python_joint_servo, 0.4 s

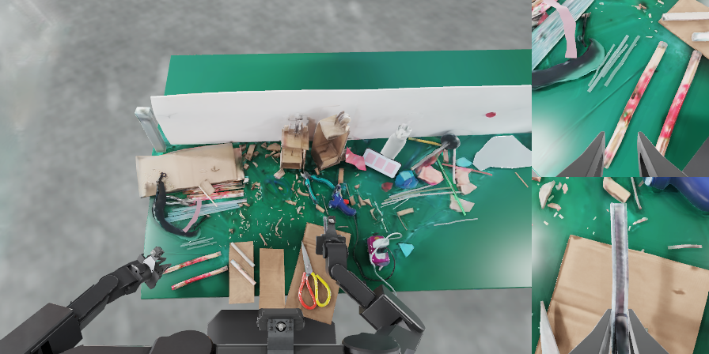R joints -16 31 43 -111 -23 -48 75, 395 -203 72, 49 -2 -87, -3 -100 1, 13. L joints 42 -89 -83 107 61 -16 -9, 300 369 125, 46 -46 -76, -71 -71 0, 25. Camera 60 31 1271, 45 -1 -90, -1 -100 0
right.servo_j([-0.275, 0.542, 0.749, -1.939, -0.395, -0.833, 1.309])
right.gripper.move(0.013)
left.servo_j([0.729, -1.553, -1.456, 1.874, 1.062, -0.275, -0.155])
left.gripper.move(0.025)

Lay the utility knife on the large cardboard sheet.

right.servo_j([-0.072, 0.639, 0.783, -2.113, -0.379, -0.922, 1.260])
right.gripper.move(0.000)
left.gripper.move(0.026)
